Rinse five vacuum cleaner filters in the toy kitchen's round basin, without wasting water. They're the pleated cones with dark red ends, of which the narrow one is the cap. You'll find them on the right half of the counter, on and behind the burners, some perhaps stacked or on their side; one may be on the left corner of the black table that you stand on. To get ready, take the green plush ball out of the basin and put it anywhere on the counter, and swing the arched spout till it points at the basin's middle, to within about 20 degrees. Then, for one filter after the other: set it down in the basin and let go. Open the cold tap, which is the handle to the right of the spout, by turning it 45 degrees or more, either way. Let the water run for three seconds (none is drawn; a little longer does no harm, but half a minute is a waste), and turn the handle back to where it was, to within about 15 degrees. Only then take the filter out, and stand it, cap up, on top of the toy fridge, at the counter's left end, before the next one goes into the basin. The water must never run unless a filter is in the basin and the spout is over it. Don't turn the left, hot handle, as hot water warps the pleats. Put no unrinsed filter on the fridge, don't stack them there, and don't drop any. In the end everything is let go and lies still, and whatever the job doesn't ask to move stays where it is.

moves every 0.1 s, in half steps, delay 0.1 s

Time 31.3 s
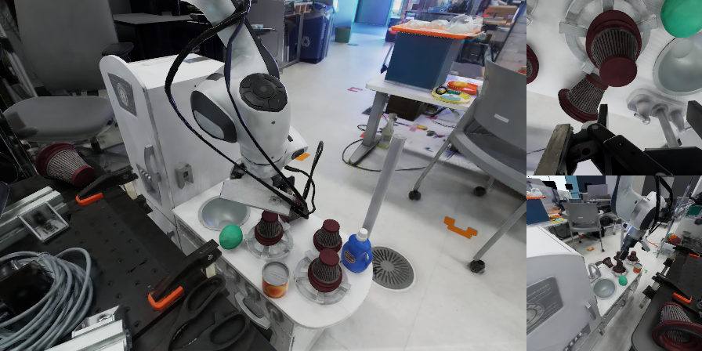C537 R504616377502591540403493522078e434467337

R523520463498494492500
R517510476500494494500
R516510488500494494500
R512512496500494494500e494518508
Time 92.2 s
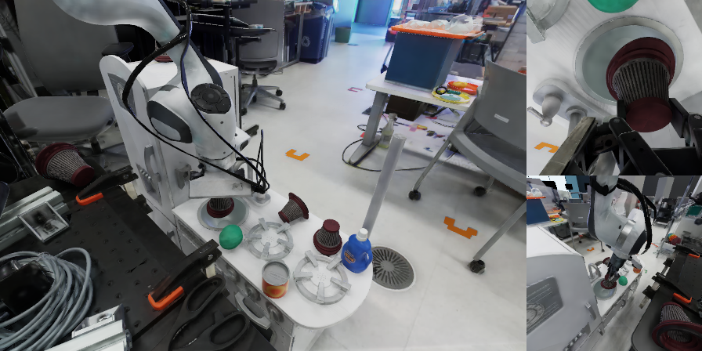C537 R472628396493593537401498486046e416476345

R515570536504496496490
R517570532
R519564532
R519560532
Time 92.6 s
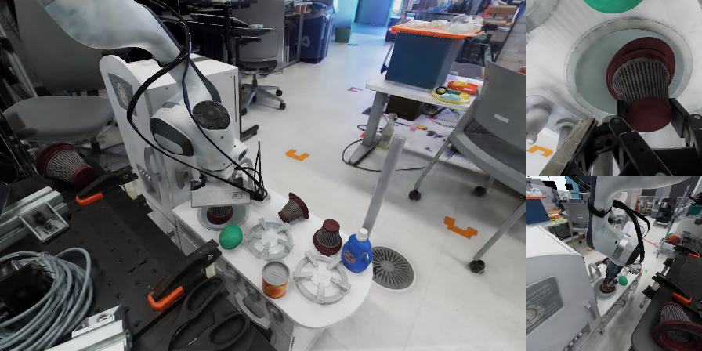C537 R471637398492593537401499483046e415485346

R519554530
R519548526
R519542524504504500490
R519536524504504500490
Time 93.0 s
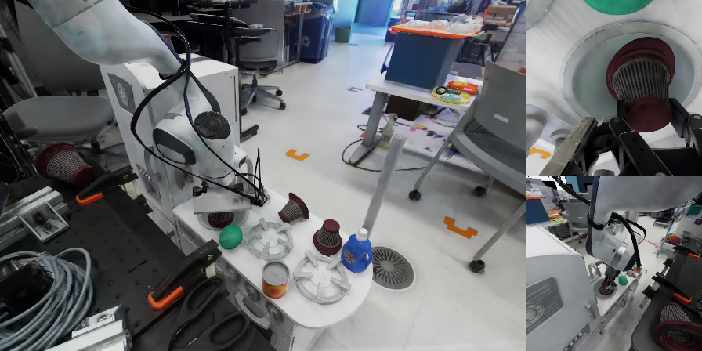C537 R471643400493593536402499482046e416491346

R516534522504504500490
R514532522
R514534520
R514530518
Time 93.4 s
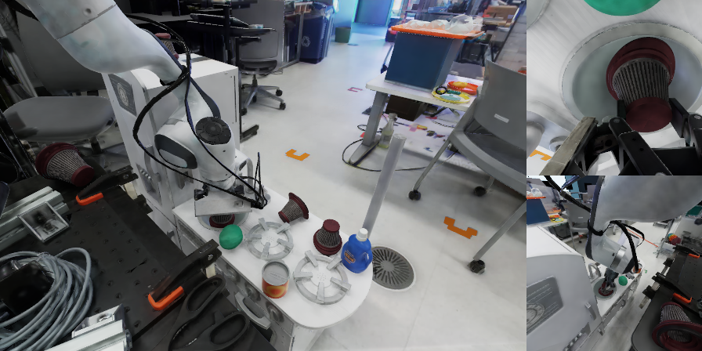C537 R471646401493593536401500483046e416495346

R514524516
R514520516
R512516514
R512512514
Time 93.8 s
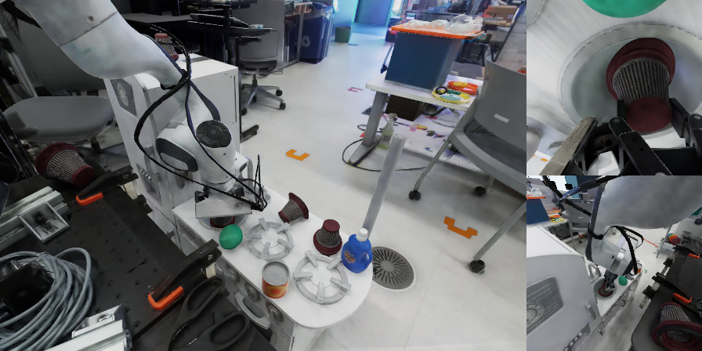C537 R472648402494593537401500483046e416497346

R510512510
R508508508
R504506504
hold
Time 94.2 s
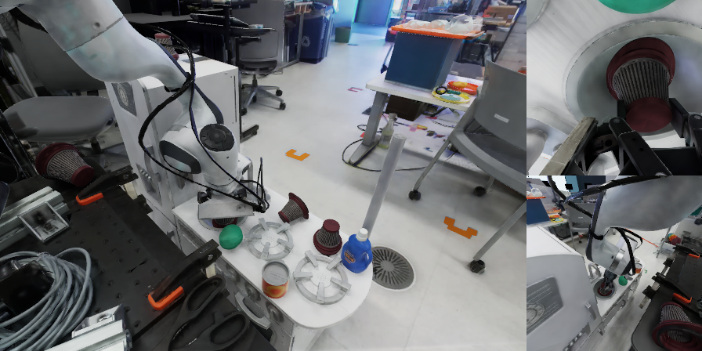C537 R473650403494592538401500484046e418499345

hold
R496498498
R496498498
R498498496
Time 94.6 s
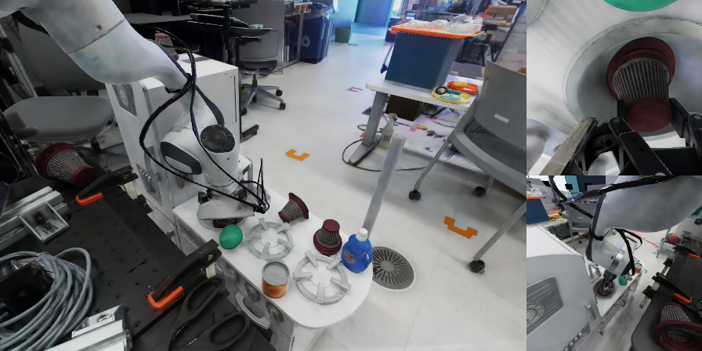C537 R473650403494592539401500484046e418500345

R498498496
R498498496
R498498496
R498498496
R498498496
R498498498
R498496498
R498496498
R498496498
R500496496
R500496498
R500496498
R502496500
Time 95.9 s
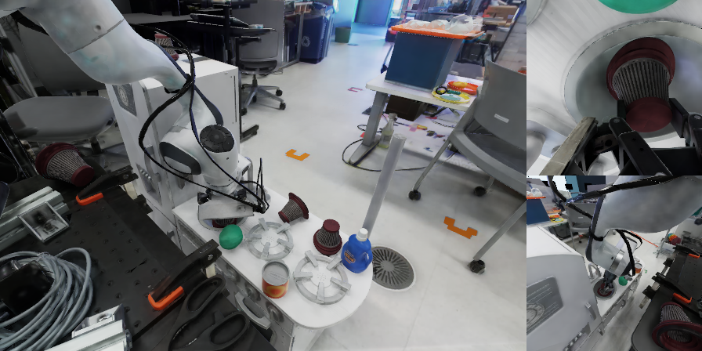C537 R473650403494592538401500484046e418500345

R502496500
R502498500
R500502500
R498504500500500500524
R498504500500500500524
R498504500500500500524
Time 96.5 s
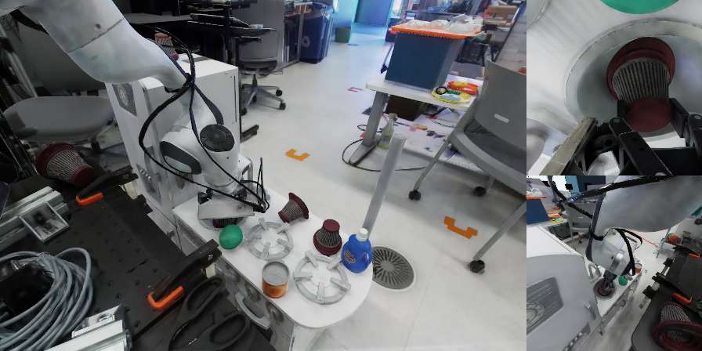C537 R473650403494592538401500484049e418499345

R500504500500500500517
R500506498500500500508
R500506498
R500506498
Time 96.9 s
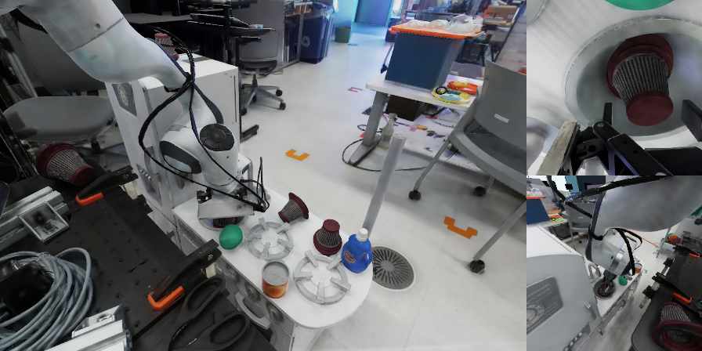C537 R473650403494592538401500484070e418499345

R500506500
R500506500
R500506500
R500504500
R500504500
R502482492502494500500
R502458484504488498500
R519420472506476496461
R531386465510466494461
R551388475512464496464
R564402485512466498474
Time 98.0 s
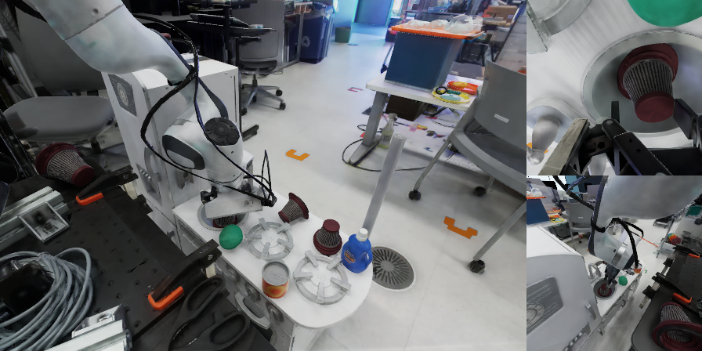C537 R478643399495593537403505474052e419494345

R570426492512468500483
R550454495508476504492
R554470503508474504500
R562476513510472502500
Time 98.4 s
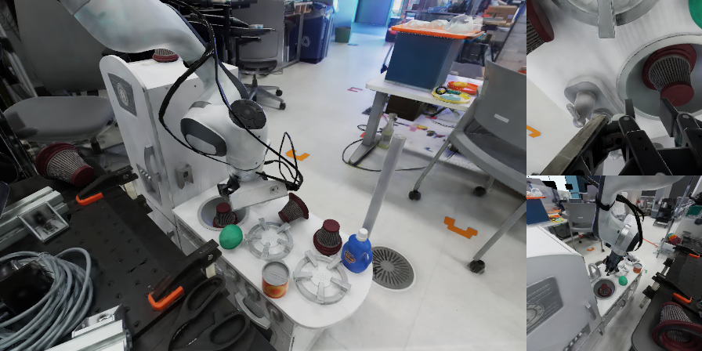C537 R489633397492592539407508463030e423487344

R577474524512468500500
R565482525510474500500
R561500541510474498500
R551514555510472498500
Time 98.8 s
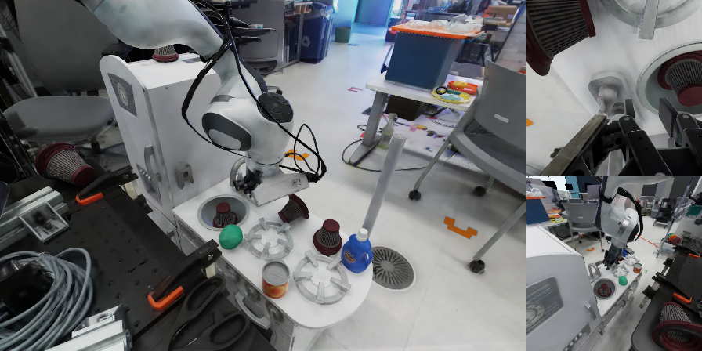C537 R499629399489591540412510454030e429488343

R545524565508470498500
R533524553506476500500
R521532544506482500500
R513536538504488502500
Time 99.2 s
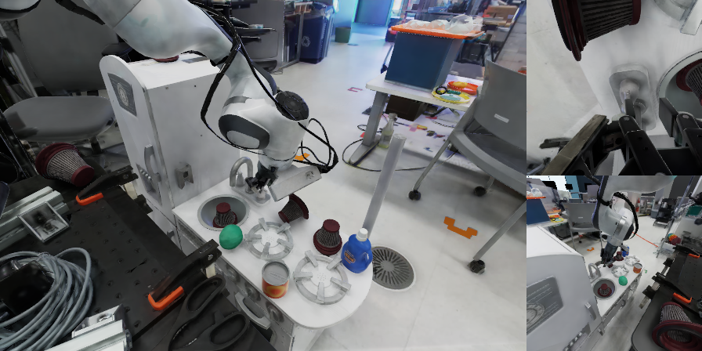C537 R505630406487590542417514445030e433494341

R507538534504490504500
R505530530502492504500e533548475
R505528524502494504500e533540475
R506522522504496504500
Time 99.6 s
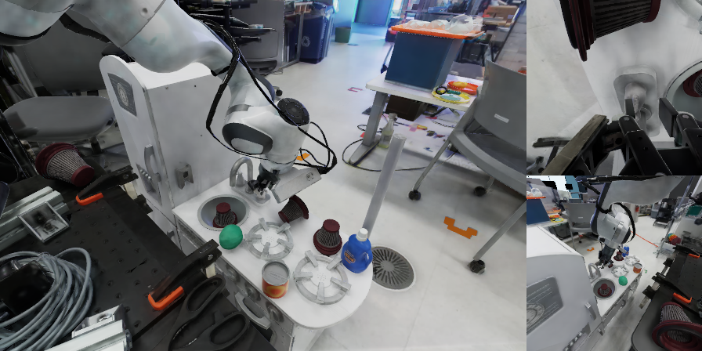C537 R504635409486590541420514442030e434501339

R510518522506500502500
R510518522
R508520522
R506520520
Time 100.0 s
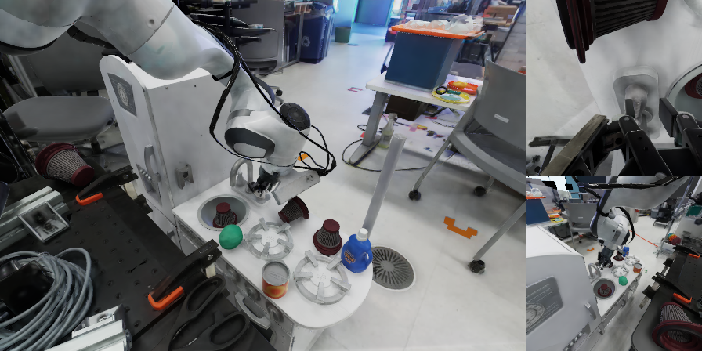C537 R504637410484590541420513441030e436504337

R508516518
R510510514e524520481
R510506512
R512502510
